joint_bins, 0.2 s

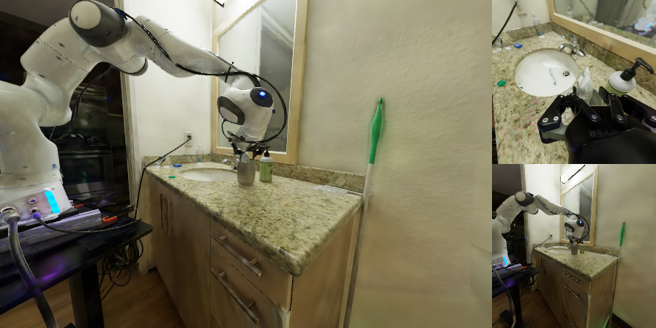R joints -53 38 -11 -88 65 105 57, 505 -506 130, 70 41 -58, 50 -87 -2, 59. Camera -176 -797 202, 91 39 -14, 40 -92 3

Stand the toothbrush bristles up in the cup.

128 128 128 128 128 127 129 170
